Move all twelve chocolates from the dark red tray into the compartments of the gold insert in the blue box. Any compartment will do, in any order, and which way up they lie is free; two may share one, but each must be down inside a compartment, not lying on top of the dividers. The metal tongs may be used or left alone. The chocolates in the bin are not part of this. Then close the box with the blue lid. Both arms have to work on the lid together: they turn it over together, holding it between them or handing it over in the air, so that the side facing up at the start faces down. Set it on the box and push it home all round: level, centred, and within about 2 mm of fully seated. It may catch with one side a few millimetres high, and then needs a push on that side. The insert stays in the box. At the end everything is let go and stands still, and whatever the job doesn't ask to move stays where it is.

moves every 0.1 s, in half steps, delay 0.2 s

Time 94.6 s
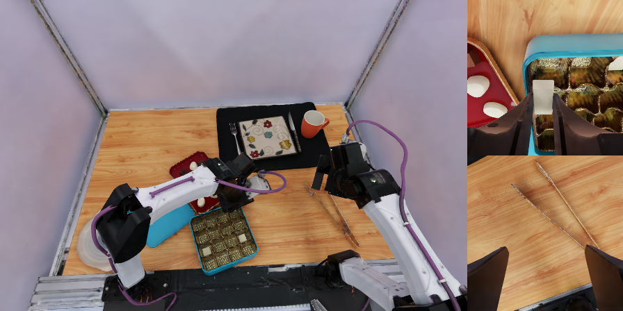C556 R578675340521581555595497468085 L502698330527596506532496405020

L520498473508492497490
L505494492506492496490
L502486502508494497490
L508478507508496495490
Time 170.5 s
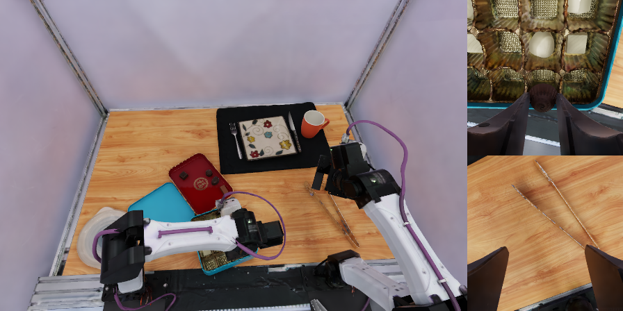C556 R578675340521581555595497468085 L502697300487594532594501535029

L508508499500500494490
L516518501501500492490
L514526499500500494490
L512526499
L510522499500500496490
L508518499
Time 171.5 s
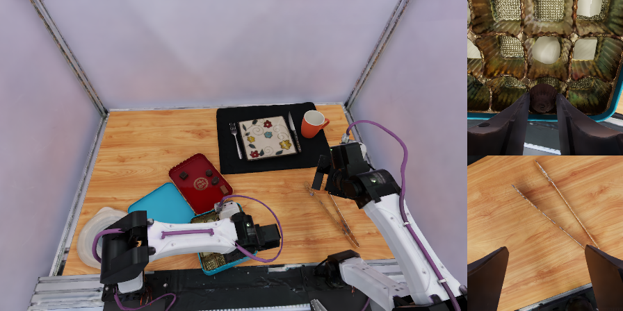C556 R578675340521581555595497468085 L500702299487594532594502534029

L510506501
L510506499
L508504501
L506502500
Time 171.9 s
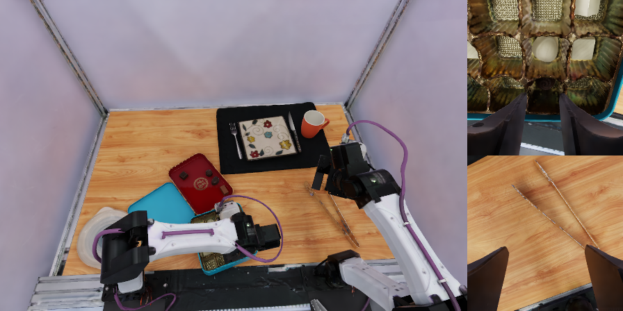C556 R578675340521581555595497468085 L501702299487594532594501534035

L504498500
L504484500
L502470500
L506448500500504498500
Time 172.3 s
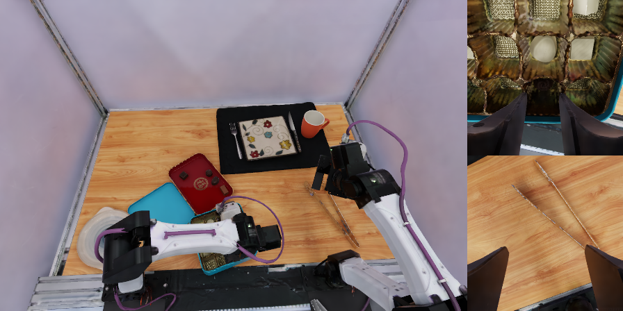C556 R578675340521581555595497468085 L501703299487594532594501534035

L512428503500508496500
L510436535500526494500
L502452564498544494500
L477466615498558496500
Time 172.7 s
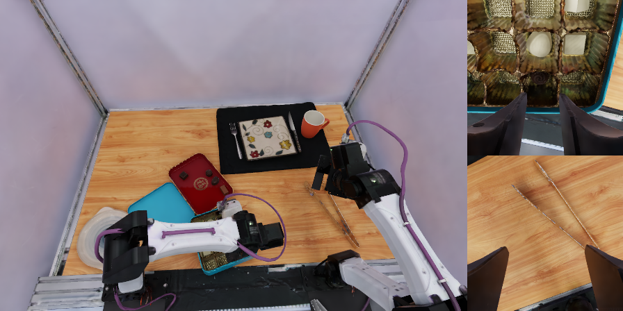C556 R578675340521581555595497468085 L503699300489594532594500533035

L464470654499566492500
L451474669499570492500
L445480665498576494500
L448484657496578496500
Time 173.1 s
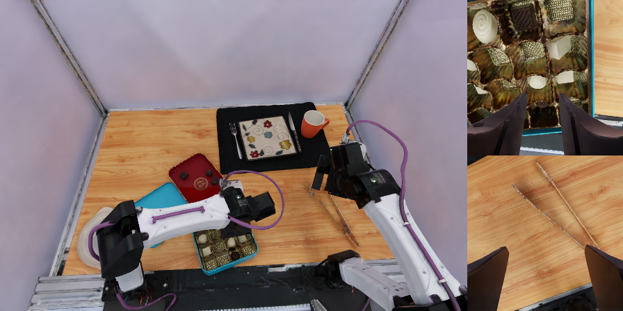C556 R578675340521581555595497468085 L499696317494595532599501515035

L450484655496578496500
L459484666498574494505
L465482676503572492505
L476484689513562489500
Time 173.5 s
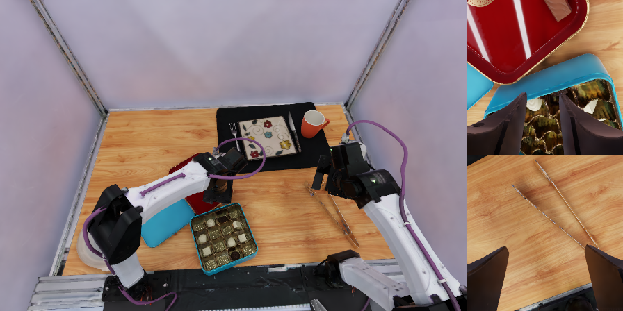C556 R578675340521581555595497468085 L487696342501596528599502489035

L485484697523552485500
L492510652521540487500
L493536604515530489500
L495546544504522494500
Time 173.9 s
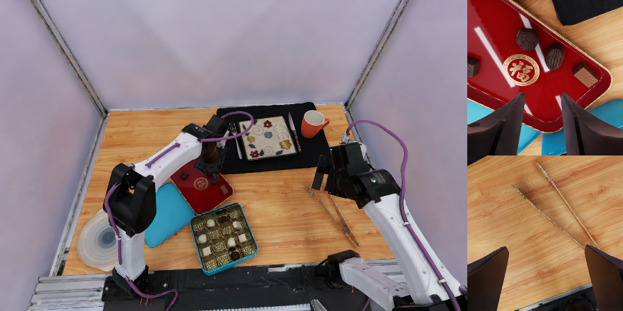C556 R578675340521581555595497468085 L480697370508596528595501468039

L503544514498518494500
L506530504498512494500
L506516504500508494500
L507504510503506492500
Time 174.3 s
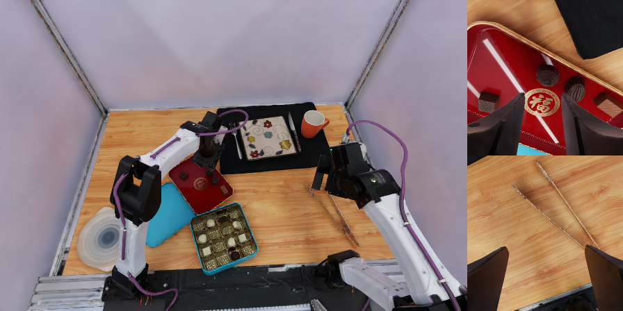C556 R578675340521581555595497468085 L477704376510595528592502461039

L507498512505506492500
L507498510503506492500
L507498510503504492500
L505498508503504492500
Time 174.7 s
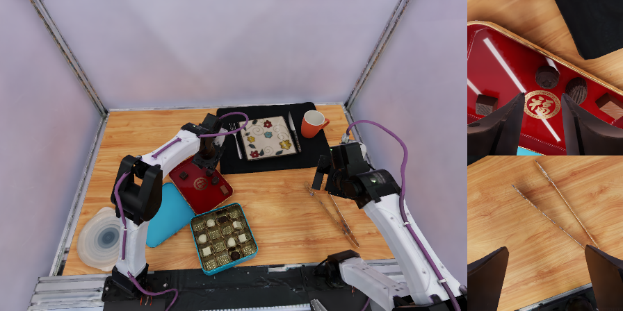C556 R578675340521581555595497468085 L477706376510596528592502460039

L506498504502502494500
hold
L498496502
L498494504
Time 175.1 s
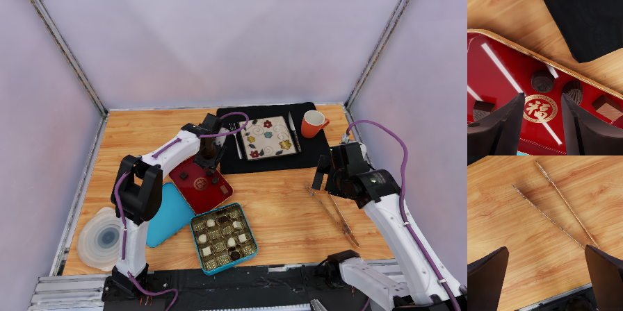C556 R578675340521581555595497468085 L479706377513595528591500458039

L496494502
L498494500
L500494500
L500494500
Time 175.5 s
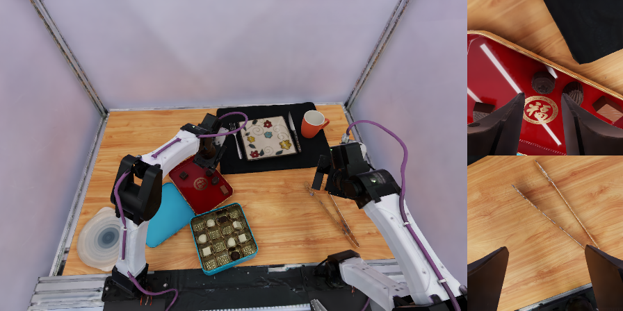C556 R578675340521581555595497468085 L478706377514595528591499458039

L500494500
L500494500
L500494500
L500494500
L500494500
L500496500
L500496500
L500494500
L500496500
L500496500
L502510506502500498500
L503526512506500496500
L502538506504500498500
L498544500500498500500
L498534502
L500526504
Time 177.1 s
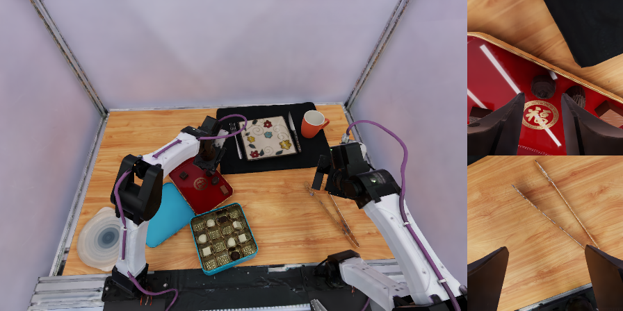C556 R578675340521581555595497468085 L478709377514595528591499458039

L500522502
L500518502
L500516504
L502514504
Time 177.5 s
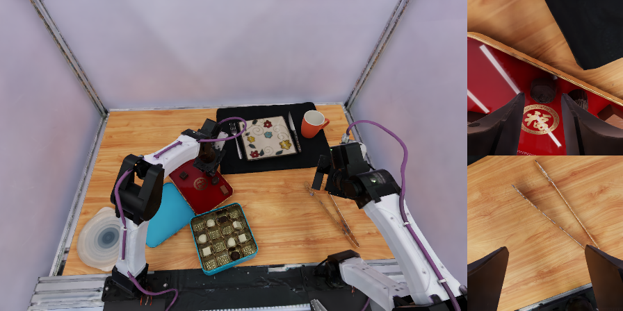C556 R578675340521581555595497468085 L478711376514595528591499458039

L500514502
L500514502
L498512500
L498512500
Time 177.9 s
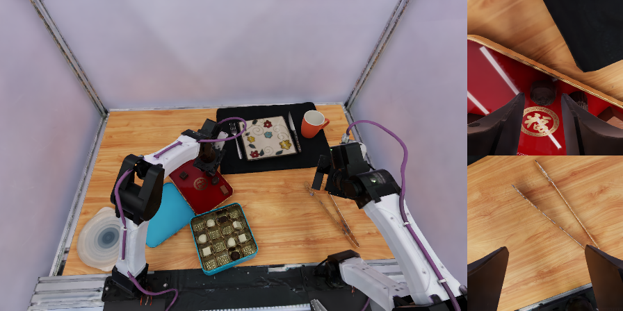C556 R578675340521581555595497468085 L478712377514594529591499458039

L498510498
L498510498
L498510498
L498510498
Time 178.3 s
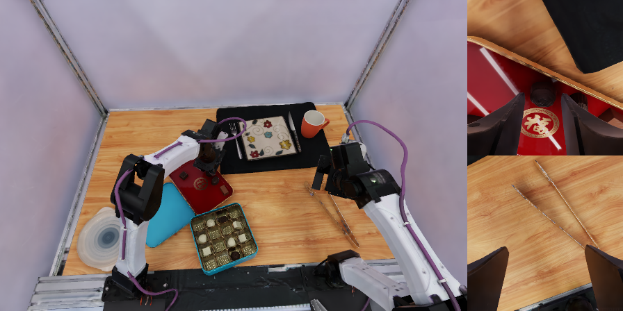C556 R578675340521581555595497468085 L478712377515594530591499458039

L498508498
L500504498
hold
hold
hold
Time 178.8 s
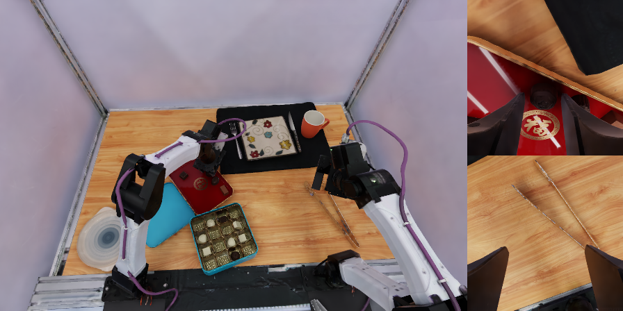C556 R578675340521581555595497468085 L478713377514595529591499458039

L500500500498502500476
L500500500498502500477
L500500500500502500483
L500498500500502502489
L498498500500500502489
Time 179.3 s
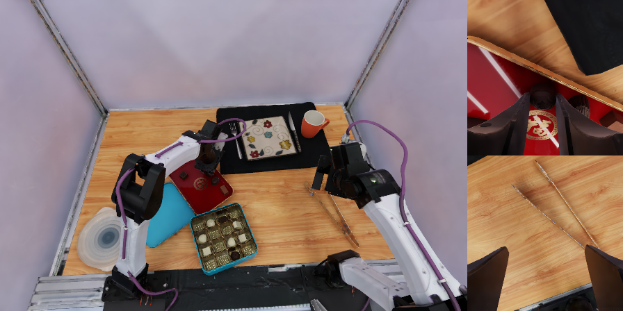C556 R578675340521581555595497468085 L478713377514595529591499459028

L500498500500500502489
L500470500
L500442500
L503398484502490500490
L508360470506480498490
L512378413506458500490
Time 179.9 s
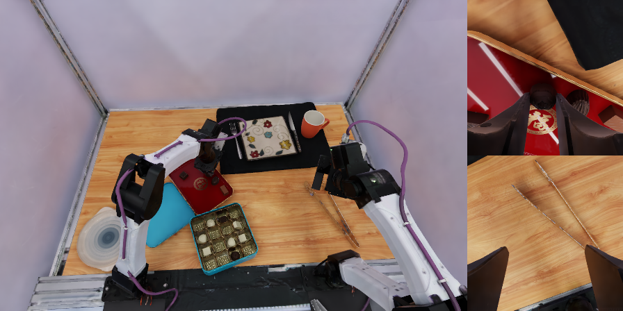C556 R578675340521581555595497468085 L478711376513595527591499459028

L517394365510442501490
L524428321510432503490
L519464299504428504490
L512486308502424504490
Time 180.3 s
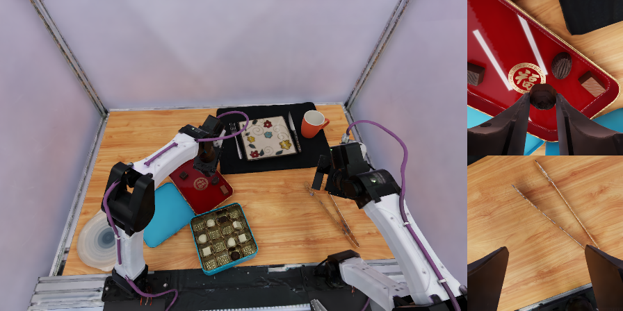C556 R578675340521581555595497468085 L479697364507595530597500474028

L506494316504424504490
L508492322506426502490
L511486324508432501490
L516486341510438499490
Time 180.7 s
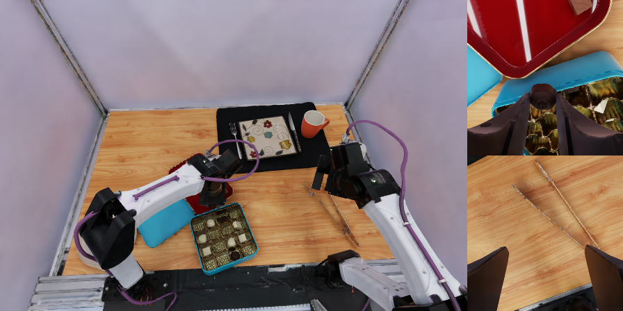C556 R578675340521581555595497468085 L484696333496596528600504501028

L515488355510444499490
L519494385510456495490
L526496407513466491490
L506508442510474497490
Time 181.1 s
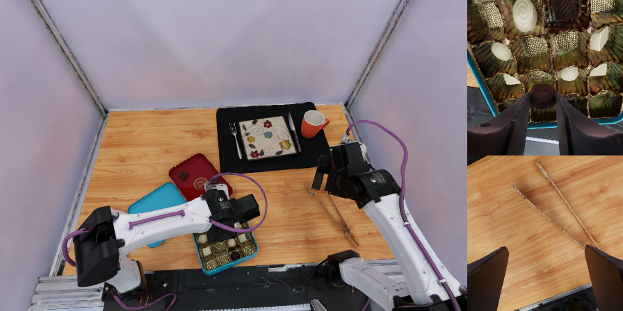C556 R578675340521581555595497468085 L491695307492596528598502522028

L486520465510482505490
L473520488507486509490
L472516498507490510490
L480508501507496509490
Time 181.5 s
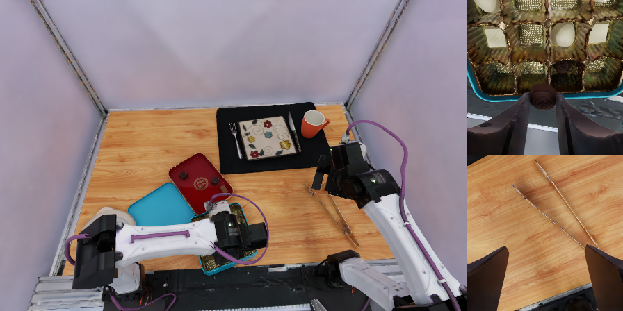C556 R578675340521581555595497468085 L495696296493595529595498532028

L482504501508498507490
L482504501506500506490
L482504501506500506490
L482502501506500506490
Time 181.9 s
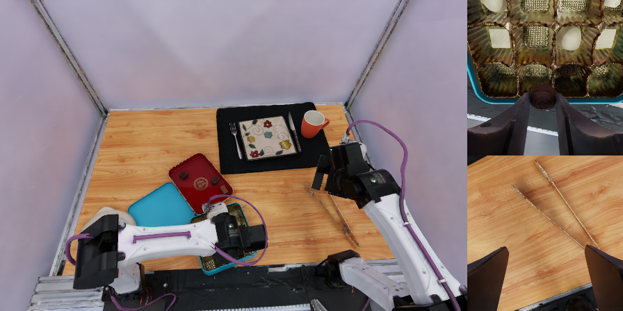C556 R578675340521581555595497468085 L494697296491595529594498535028

L486500501504500504490
L490498499
L496496500
L498494500
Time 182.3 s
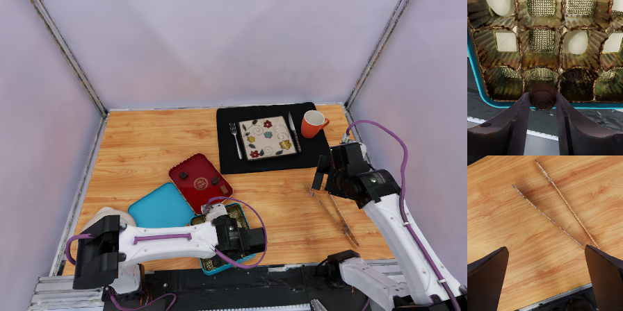C556 R578675340521581555595497468085 L492698296488594531594500535028

L500494500
L502494500
L502496500
L502496500
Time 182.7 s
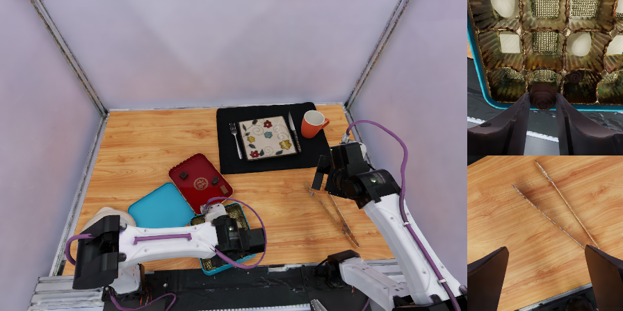C556 R578675340521581555595497468085 L491698296487594532594501535028

hold
hold
hold
hold
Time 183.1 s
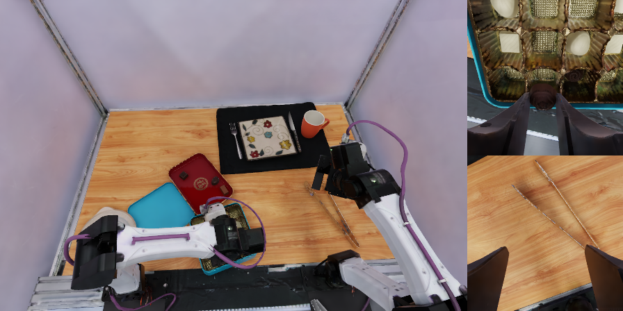C556 R578675340521581555595497468085 L491697296488594532594500535028

L510510501500502496490
L518522503500502494490
L512532503
L504538500500502500490
L500532500
L502524500
L504518500
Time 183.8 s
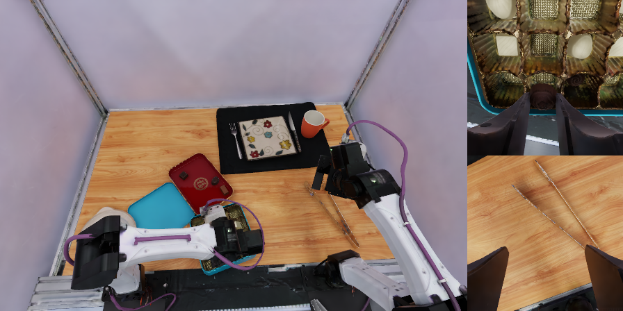C556 R578675340521581555595497468085 L491700296489594532594499535028

L504516500
L506512500500502502514
L506512500500502502506
L504512500
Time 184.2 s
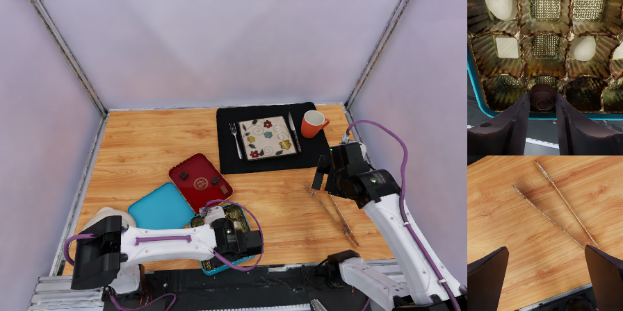C556 R578675340521581555595497468085 L491701296489594532594499535028

L506512500
L504512500
L504510500
L502506500
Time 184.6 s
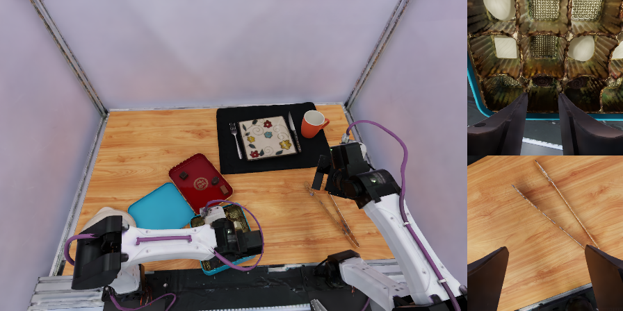C556 R578675340521581555595497468085 L491702296489594532594499535033

L500488500
L500472500
L504450500500504500500
L508428503500508498500
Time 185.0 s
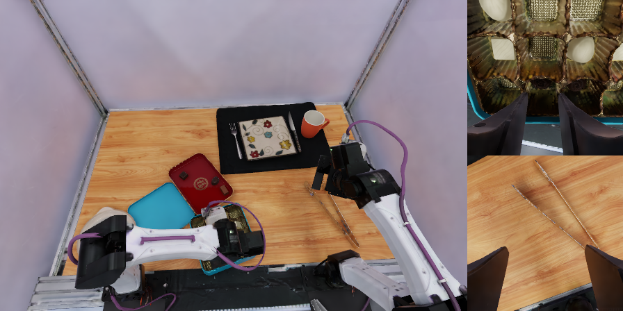C556 R578675340521581555595497468085 L492703296488594532594500534033

L518434533500526494500
L518450561501544492500
L503466608500560494500
L503468646501568490500
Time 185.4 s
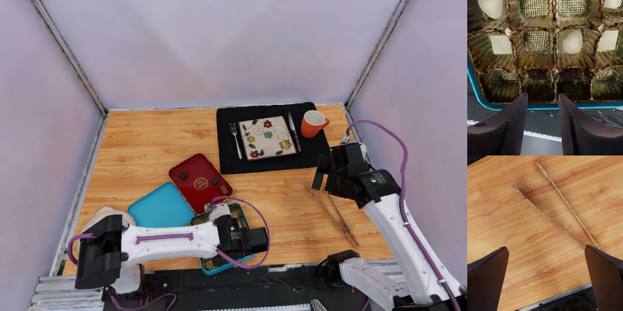C556 R578675340521581555595497468085 L493698297490594532596501527033

L499470662499574488500
L499470664499578488500
L502470660499580488504
L503476663499580490500
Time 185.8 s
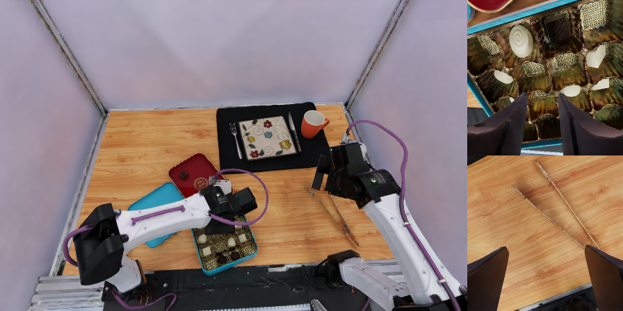C556 R578675340521581555595497468085 L489697318496595531600503504033

L505482667501576490505
L509480675505572488500
L516482679513560485500
L522486682521550481500
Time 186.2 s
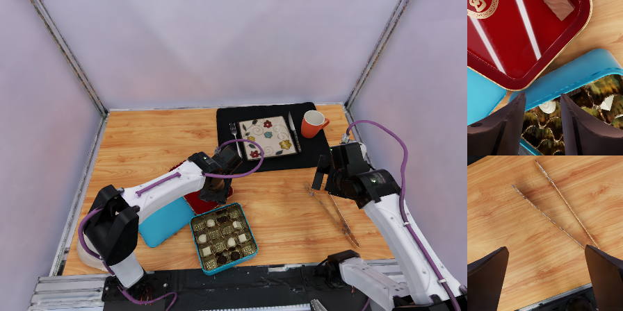C556 R578675340521581555595497468085 L485696343504596526597503474038

L517512633517536485500
L512534589511526489500
L508540539505516492500
L509534515501510492500
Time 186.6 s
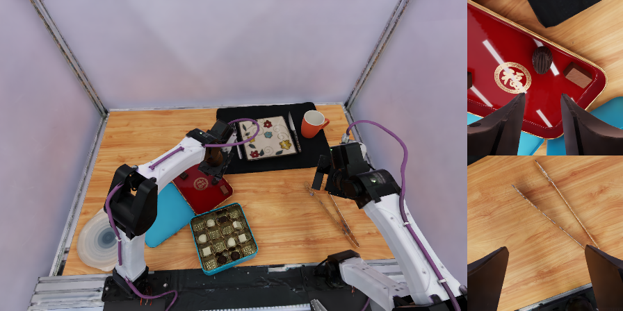C556 R578675340521581555595497468085 L484700366511595528590502456038

L510518507501506490500
L512508507501504490500
L513500513501502490500
L513498513503502490500
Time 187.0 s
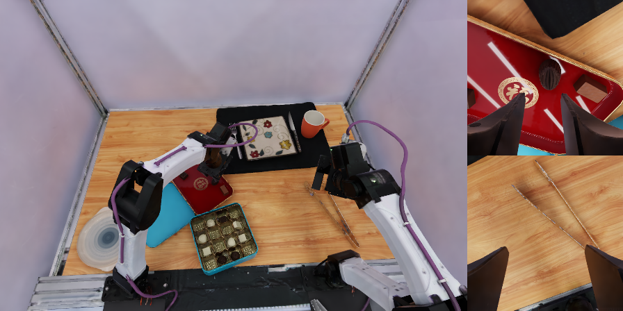C556 R578675340521581555595497468085 L483705367511596527587503451038

L511498511501500490500
L513494513503500488500
L511494511503500490500
L509494509503500492500
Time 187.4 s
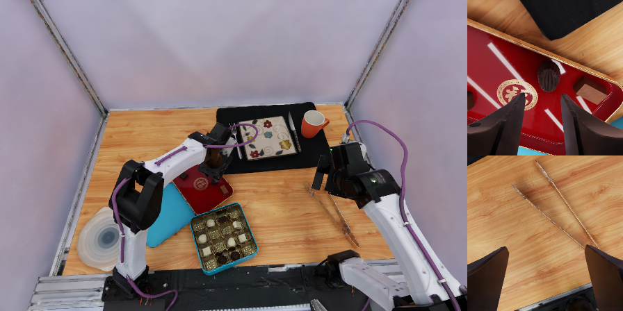C556 R578675340521581555595497468085 L483706368512596526587502451038

L504496506
L500496504
L498496502
hold
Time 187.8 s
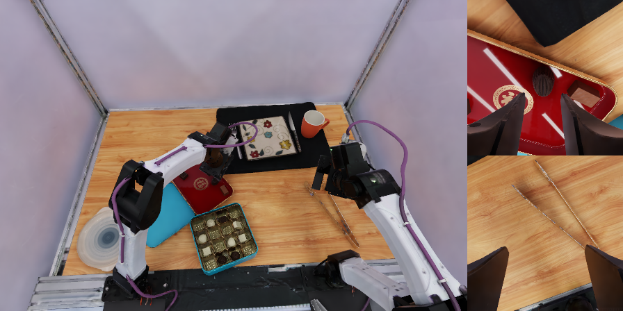C556 R578675340521581555595497468085 L485706368516595527587499450038

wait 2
L502512504502504498500
L507526509506508496500
L504538502502506498500
L498544494500506502500
L498536494
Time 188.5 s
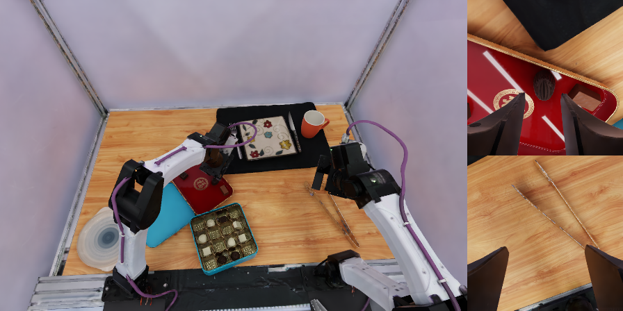C556 R578675340521581555595497468085 L485707369517594528586499449038

L496532494498502502500
L498524496
L500518498
L500516498
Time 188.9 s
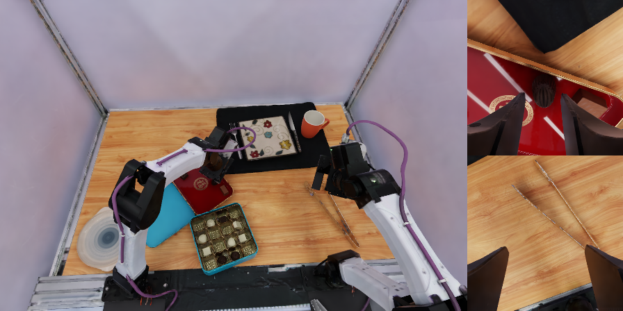C556 R578675340521581555595497468085 L485711368518594528586499448038

L498516496
L498516496
L498514496
L498510496
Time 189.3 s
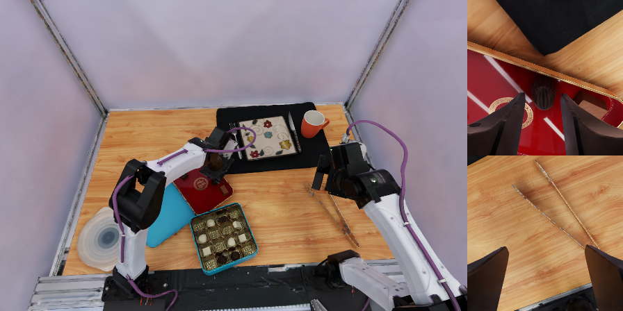C556 R578675340521581555595497468085 L485711369518594528586499448038

L498504496
hold
hold
L502496500
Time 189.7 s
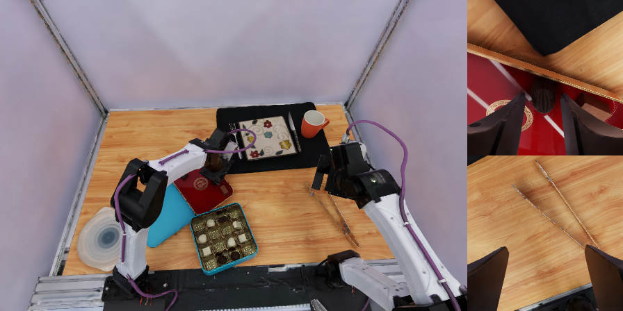C556 R578675340521581555595497468085 L485713368517595527585499448038

L502496500
L502496502
L502496502
L502496502
L502496500
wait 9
L500496502500500500475
L500496502500500500475
L500496502500500500483
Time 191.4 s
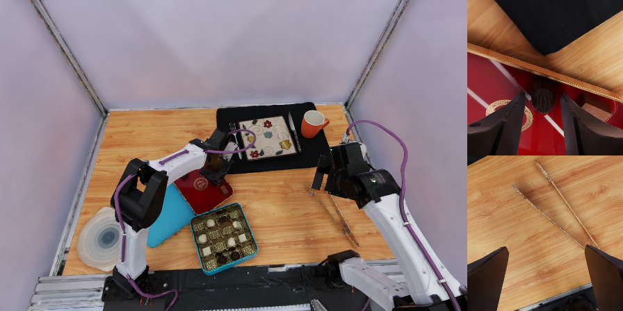C556 R578675340521581555595497468085 L485713368517595527585499448035

L500498502500500500489
L502496502500500500489
L500496502500500500489
L502470502
L500444502
L507400486502508500490
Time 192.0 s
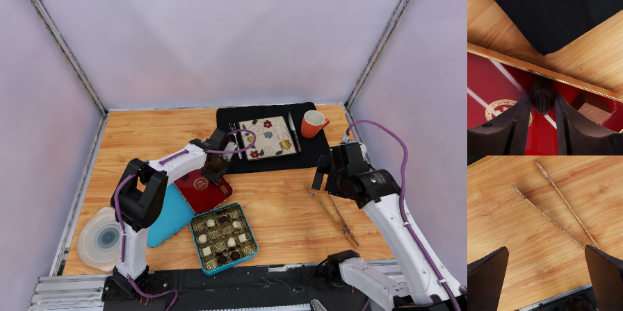C556 R578675340521581555595497468085 L485713368517595526585499448026

L508368468502514498490
L510384412502530498490
L517412365504544496490
L520460319500554500490
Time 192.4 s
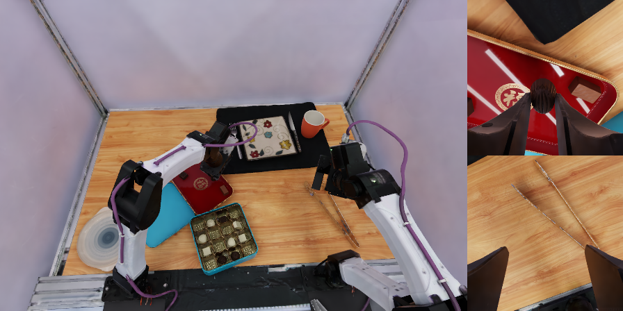C556 R578675340521581555595497468085 L485702368518595526584499446026

L515500299494558506490
L512516308491556507490
L510520320494552506490
L509514336496548504490
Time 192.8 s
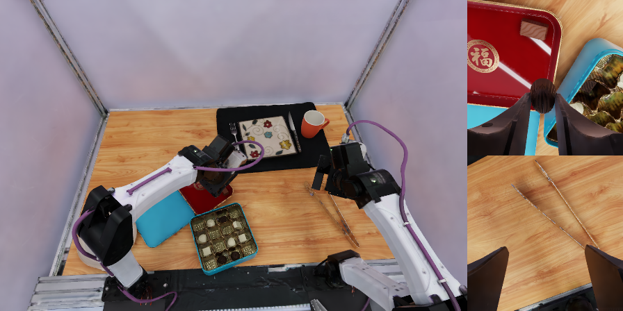C556 R578675340521581555595497468085 L489692342525594523568500427026

L508510348498544502490
L516508377500538498490
L519512397502532496490
L503530428500522502490
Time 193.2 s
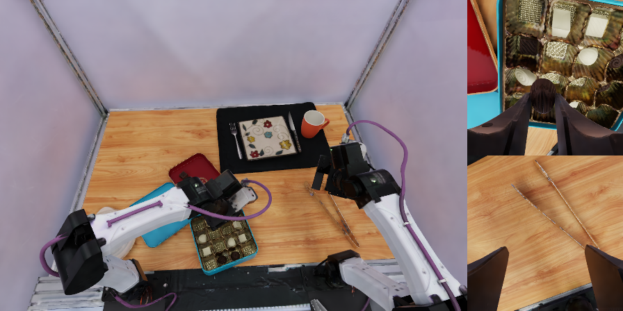C556 R578675340521581555595497468085 L492692317530594515546500411026

L489544451498512506490
L487540477498502506490
L491528489
L500516494
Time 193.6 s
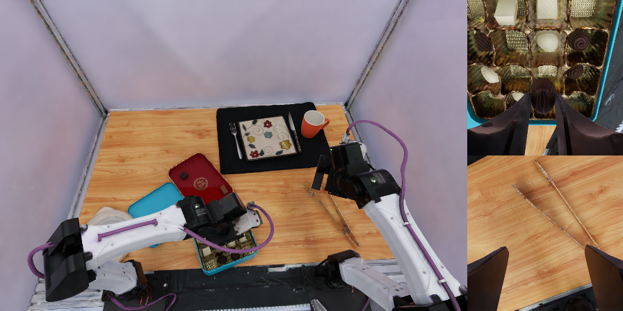C556 R578675340521581555595497468085 L493694305531595510533499406026

L500514494
L498514494
L498514494
L496512494
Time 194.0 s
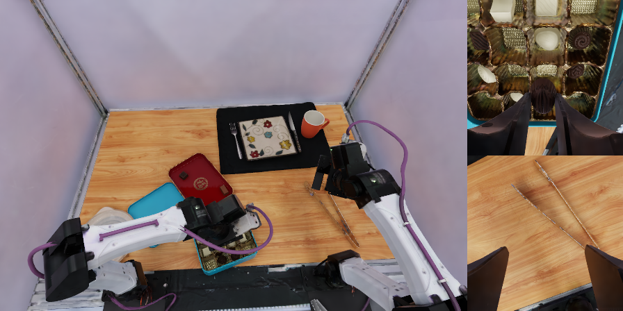C556 R578675340521581555595497468085 L492695305530595510534499406026

L498508498
hold
hold
hold
